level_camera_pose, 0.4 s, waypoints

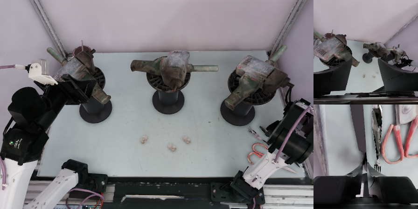R 457 947 414, 4 100 -6, -88 1 -48, 16. L -258 562 433, 31 8 95, 88 -40 -26, 85. Camera 967, -3 85 52, 100 4 0
R614737353504600494412501452016 L436641358531508595588460474085

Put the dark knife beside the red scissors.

R613738352503600492412499452000
